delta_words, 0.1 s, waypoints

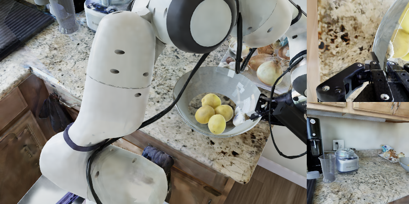R 325 771 549, -47 85 25, -76 -53 38, 9. Camera 846, 0 78 62, 100 0 0

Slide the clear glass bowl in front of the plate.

R left 2 up 2 away 3 ccw 1 tipleft 1 close 9
